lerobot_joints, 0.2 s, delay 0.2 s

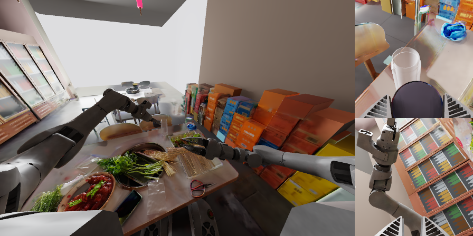R joints -34 -68 -74 -89 161 -66 26, 256 -21 292, 17 97 16, -50 23 -84, 22. L joints 20 42 36 -85 -34 65 -32, 577 179 209, 52 -42 -75, -61 -79 2, 64. Base. Camera -119 26 665, 86 -3 -51, -3 -100 0
{"right_j1.pos": -33.9, "right_j2.pos": -68.2, "right_j3.pos": -74.3, "right_j4.pos": -89.4, "right_j5.pos": 160.7, "right_j6.pos": -65.5, "right_j7.pos": 25.6, "right_grip.pos": 18, "left_j1.pos": 19.6, "left_j2.pos": 41.8, "left_j3.pos": 35.7, "left_j4.pos": -85.0, "left_j5.pos": -33.8, "left_j6.pos": 65.5, "left_j7.pos": -31.9, "left_grip.pos": 53, "forward.pos": 0.0, "left.pos": 0.0, "turn_left.pos": 0.0}

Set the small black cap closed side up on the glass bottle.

{"right_j1.pos": -31.8, "right_j2.pos": -68.5, "right_j3.pos": -76.9, "right_j4.pos": -89.7, "right_j5.pos": 160.0, "right_j6.pos": -65.1, "right_j7.pos": 27.1, "right_grip.pos": 20, "left_j1.pos": 14.5, "left_j2.pos": 39.6, "left_j3.pos": 39.4, "left_j4.pos": -80.3, "left_j5.pos": -31.7, "left_j6.pos": 65.6, "left_j7.pos": -33.7, "left_grip.pos": 50, "forward.pos": 0.0, "left.pos": 0.0, "turn_left.pos": 0.0}
